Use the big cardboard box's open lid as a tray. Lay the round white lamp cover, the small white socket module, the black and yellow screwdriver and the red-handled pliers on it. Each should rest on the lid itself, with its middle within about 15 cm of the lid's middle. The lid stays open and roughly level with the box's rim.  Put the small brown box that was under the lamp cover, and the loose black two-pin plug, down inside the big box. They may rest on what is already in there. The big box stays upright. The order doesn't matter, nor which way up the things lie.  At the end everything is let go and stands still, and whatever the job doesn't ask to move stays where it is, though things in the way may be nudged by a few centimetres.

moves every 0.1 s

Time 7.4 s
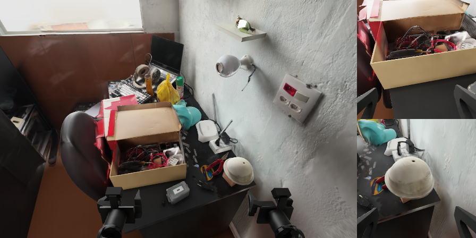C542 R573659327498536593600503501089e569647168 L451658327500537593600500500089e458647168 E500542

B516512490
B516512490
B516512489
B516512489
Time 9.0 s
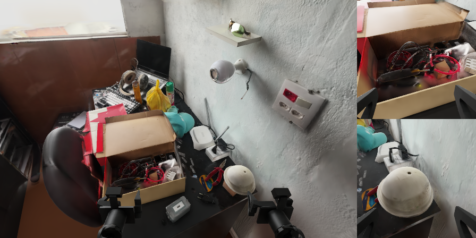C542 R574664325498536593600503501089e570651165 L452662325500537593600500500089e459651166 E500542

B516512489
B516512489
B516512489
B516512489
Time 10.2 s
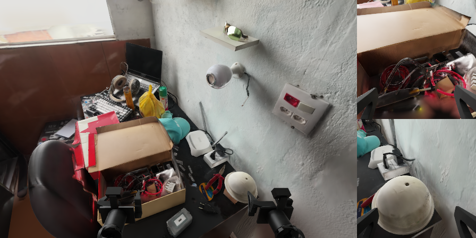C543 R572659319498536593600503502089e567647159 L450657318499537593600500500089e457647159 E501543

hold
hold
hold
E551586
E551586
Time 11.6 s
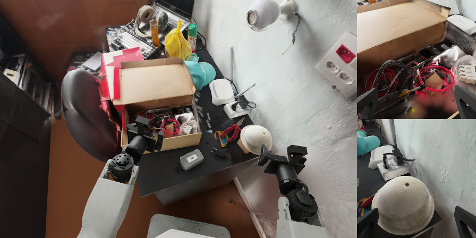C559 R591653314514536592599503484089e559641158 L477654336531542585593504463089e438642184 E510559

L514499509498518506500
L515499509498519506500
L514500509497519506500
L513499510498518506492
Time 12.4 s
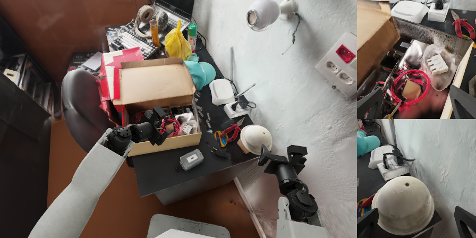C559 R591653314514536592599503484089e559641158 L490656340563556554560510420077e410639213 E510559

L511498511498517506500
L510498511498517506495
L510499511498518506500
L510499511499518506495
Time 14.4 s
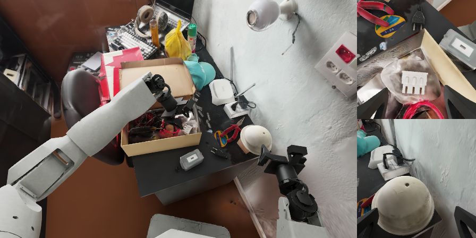C559 R591653314514536592599503484089e559641158 L509666345554578468455494411065e413623277 E510559

L504505501499509503500e505488519
L502499503500505501500
L500494506
L500496503
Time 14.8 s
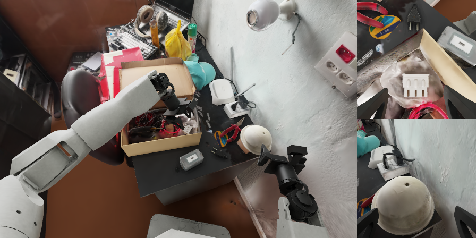C559 R591653314514536592599503484089e559641158 L510667346550579464450493414065e414620281 E510559

hold
hold
hold
L503511496500502500500
L505523493500504500500
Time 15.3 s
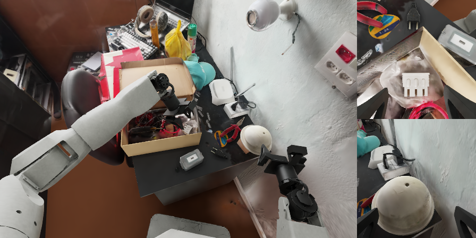C559 R591653314514536592599503484089e559641158 L510669345550579464448493415065e415621281 E510559

L506526493
L509524493
L507516495e502499501
L504510497e499496503
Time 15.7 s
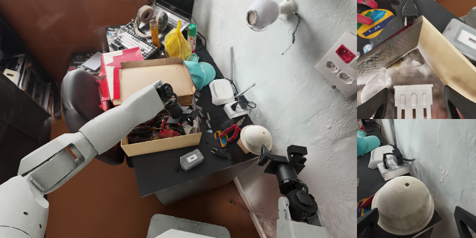C559 R591653314514536592599503484089e559641158 L513679341549578462446492416065e417623280 E510559

L501503499
L498498506
L498498505501499500460
L499499502500499500460
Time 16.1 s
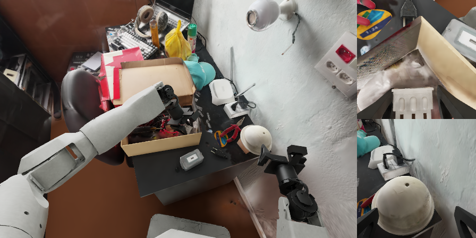C559 R591653314514536592599503484089e559641158 L514679341549578462446492416045e417622281 E510559

L499499502500499500460
L499499502500500501460
L499499501500500500460
L500498501500500500460
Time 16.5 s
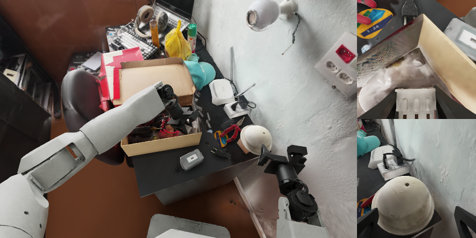C559 R591653314514536592599503484089e559641158 L513679342549578462447492416041e417622281 E510559

L500493501
L500487501
L498476504
L498467505
L499460506e488482512
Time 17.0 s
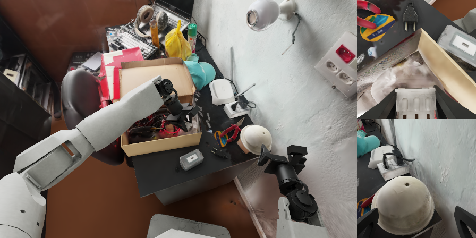C559 R591653314514536592599503484089e559641158 L513671343549578462447492415041e415620282 E510559

L499458506e487479513
L497473506
L498489505
L500497500
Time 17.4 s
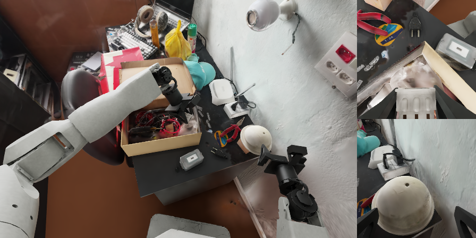C559 R591653314514536592599503484089e559641158 L512661346549579464447494415041e412615286 E510559

L500502495
L500501497
L501500498
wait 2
R498502499500499495500 L495498512500495500490
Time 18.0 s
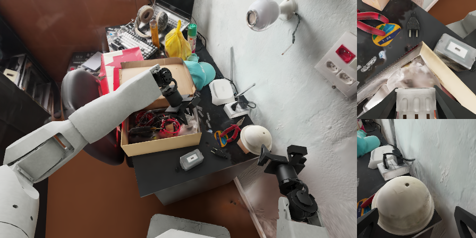C559 R591653314514536592599501484089e560641157 L512661345549579463448493415041e412615286 E510559

R496505497500499491500 L490496524500490500490
R494507495499498489500 L486493533501487500490
R496509493498498488500 L484492535501486500490
R497508493499498487500 L484492534500487500490
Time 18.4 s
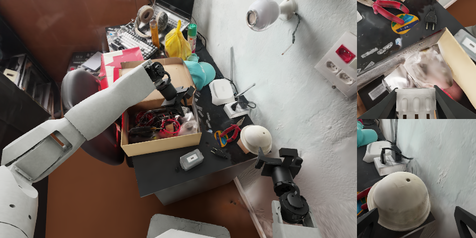C559 R589656313518534592598486486089e563640155 L507660356555578471463492407041e411614286 E510559

R496507493499498488500 L485491534500487500490
R495507493499498488500 L486488536501486500490
R496507493499498488500 L486486536501486500490
R496507493499498488486 L486486535501487500490
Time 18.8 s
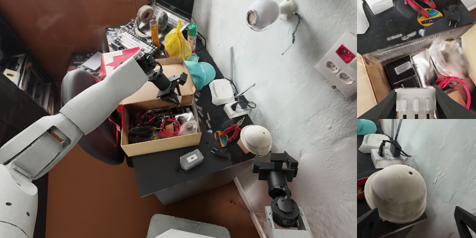C559 R587658310522531593594469489086e567638151 L502657370559579482481492402041e411613288 E510559

R496507492499498487486 L485487535501487500490
R495506492499498487493 L486486534501487500490
R495507492499498488490 L487486535500487500490
R495507493499498488490 L487486535500487500490
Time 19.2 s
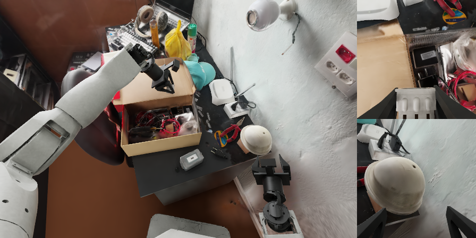C559 R586661307525528593587452491067e571636148 L495653383561579494500492400041e412611290 E510559

R495507493499498488495 L488486536501487499490
R494507493499497488490 L489488535501487499490
R495507493499497488490 L488491535501487500490
R495507493499498487495 L488493535501487500490
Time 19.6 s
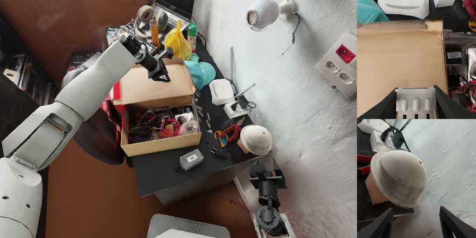C559 R584663305527524593577437494054e575635147 L489650397561579506519493402041e415609293 E510559

R495507493499498487489 L488496536501487500490
R494508494498498488489 L488499536500487500490
R496509494498499488494 L489501535500487499490
R495509495499499488491 L489506534501487499490
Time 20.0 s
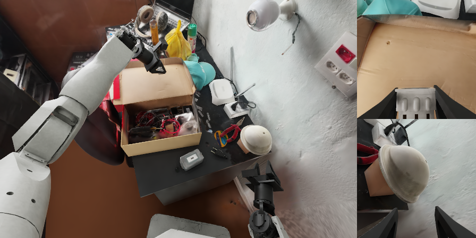C559 R581666303529520594565424496041e578634146 L483651411559579518537493408041e420608297 E510559

R494510497499498488491 L490511533500487500490
R495510498499498488495 L491514530499488500490
R499505499499499492500 L497506518500493500490
R499505501499499492500 L500509510501495500490
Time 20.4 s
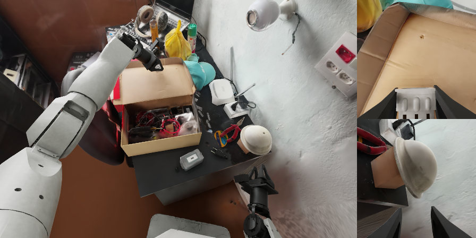C559 R579670301530517594554416499034e580634146 L479657421555579526550493414041e427608300 E510559

R498505503499499489500 L501514507501496500490
R497508503499498489500 L500517507500496499490
R499505502500499493500 L501514503500497499490
R500505504500499491500 L502506502
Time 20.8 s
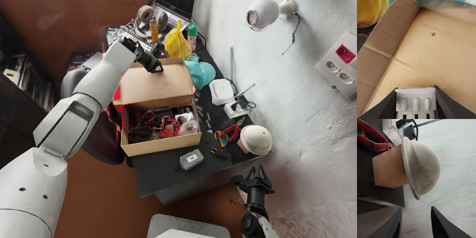C559 R578673302530514594542409500034e582635148 L478662423554579529555492417040e430609301 E510559

R498506506499499489500
R498507507499499490500 L501498501
R501503506500499492500 L501498501
R501502506500499493500 L501498501
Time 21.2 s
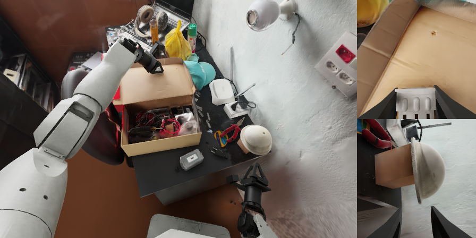C559 R578676304530511595531405501034e584636151 L478662423554579529555492417040e430609301 E510559

R501501506500499492500 L501498501
R502501507500499491500 L501498501
R502500507500499493500
R502500505500500496500
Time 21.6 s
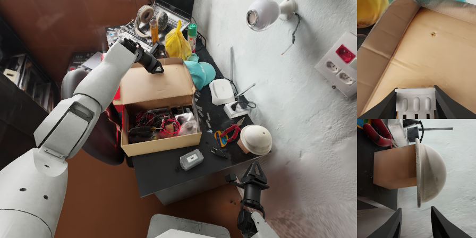C559 R578676306530508595521402502034e586637154 L478662423554579529555492417040e430609301 E510559

R500499502
hold
hold
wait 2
R502498512 L500499500500500500519
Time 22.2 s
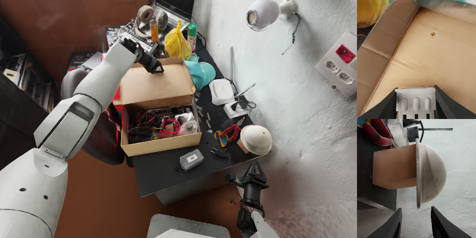C559 R578677307530508595520402502034e586638155 L478662423554579529555492417041e430609301 E510559

R504496524500502500500 L500499500500500500519
R508495529 L498493499500500500517
R508495528 L496486498
R505498519 L487480489500502503500
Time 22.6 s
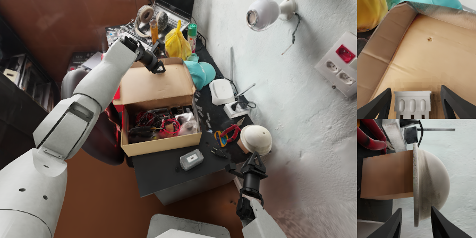C559 R580676316531508595519402502034e586641162 L480658422555579529554493416058e428609300 E510559

R504500512 L476478482501504505500
R502499506 L477488487501503505500
R501500503 L476496483500504507500
L477499474500506508500
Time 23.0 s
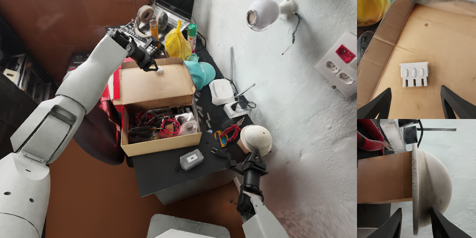C559 R581676318531508595519402502034e586642165 L472652416550582527549499413058e418608296 E510559

R501500502 L478496468500508509500
L479498481500504506500
R500499501500500501466 L477498481501504507500
R500499501500500501466 L477498474501506508500
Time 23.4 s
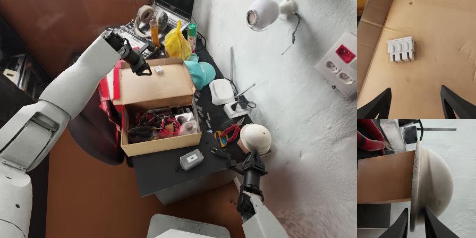C559 R581676318531508595519402501013e586642165 L465651407545586525541505409058e407606291 E510559

R500499501500500501481 L478498466501508509500
R501499500500500501494 L480501479500504507500
R501499500500500500494 L480503479500504507492
R501499500500500500494 L481503472501506508492
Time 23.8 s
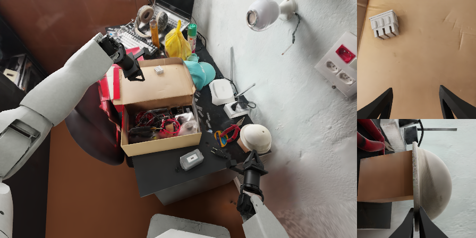C559 R581676319531508595520402502006e586642165 L459650398538590523533510406052e398604285 E510559

L482503464501508509500
L483505476500504507500
L482505477500504507495
L483505471500506508495
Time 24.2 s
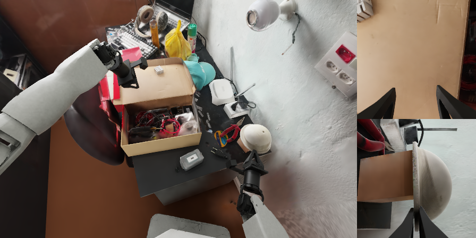C559 R581676319531508595520402502006e586642165 L454652387531593522524514404046e389601278 E510559

L484505464501508509500
L484505477500505506500
L484506476500504506495
L483506472501505508495
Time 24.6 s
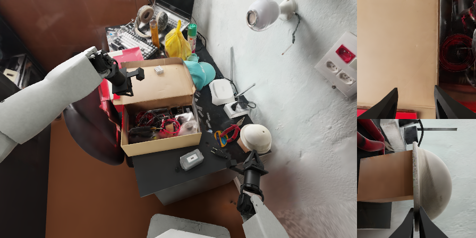C559 R581676319531508595520402502006e586642165 L449653377524595520515517403041e382597272 E510559

L483505464501508510500
L484506476500504507500
R500494500 L484504478500504507495e487491485
R500490500 L482503473501505508495e484487482
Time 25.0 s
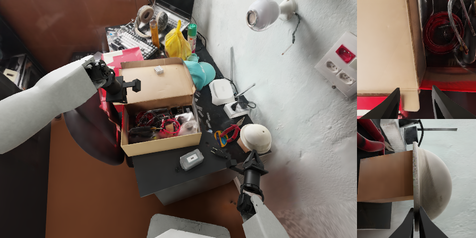C559 R581676319531509595521402502006e586642165 L443655368515597521505521402036e375592266 E510559

R500487500 L484505463500507509500
R500489500 L485506474499504506500
R500483500 L484503477500504507500
R500477499 L482502474502506508500
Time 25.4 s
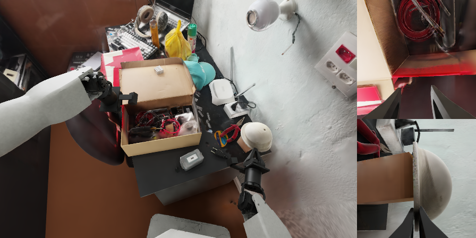C559 R581672319531510595522402503006e587642164 L439657357508598521496521402035e370586260 E510559

R500469500 L480502466501507510500
R500479500 L482503476500504507500
R501479500 L484503476500504506500
R501475499 L483501474501505507500
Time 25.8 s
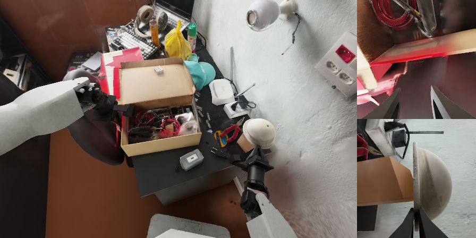C559 R581664319531510595522403503006e589641164 L433657347500597523486522404035e364579255 E510559

R501470499 L482501470500505509500
R501475500 L483502476500504507500
R501487500 L487500482500503505500
R500494499e494499497 L488500484500502504500
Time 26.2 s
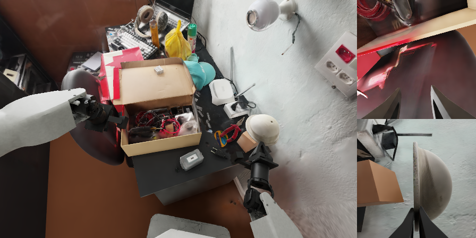C559 R581657319531509595521402502006e591640163 L428658339494597523479521405035e361571251 E510559

R500497499e491500497 L490500486500501504500
R500497499 L491500488500501503500
R497497500 L493500490500501503500
R497496500 L493500491
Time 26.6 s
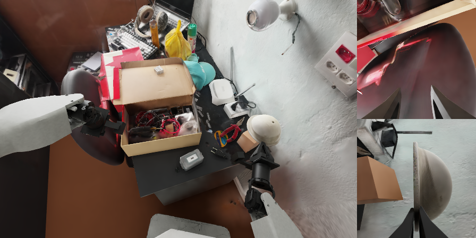C559 R582657319532509594521402502006e590640163 L426658335491597524476521405035e359568249 E510559

R499496500 L494501491500501502500
R499497500 L493500491
L493500491500501502500
Re494500498 L495500494
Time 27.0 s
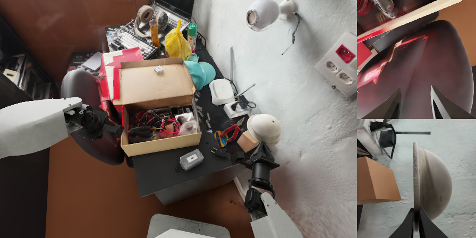C559 R582656319531508595520402502006e590641163 L424658332490596525474521406035e358565248 E510559

Re494500498 L497500497
L498500498
L498500499
R502499500 L498500498
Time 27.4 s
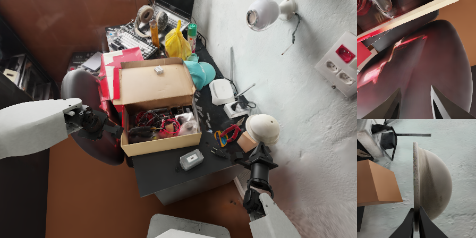C559 R581656319531508595521402502006e588641162 L424658332489596525474521406035e358565248 E510559

L498500499
hold
hold
hold
R489498509499499499494
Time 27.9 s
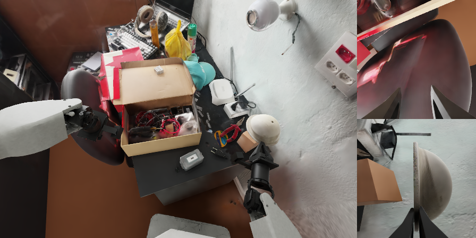C559 R581657319531509595520402502006e588641163 L424658332489596525474521406035e358565248 E510559

R478498518499497499494
R471495524500496498494
R472490527501495498494
R473490527500495498494
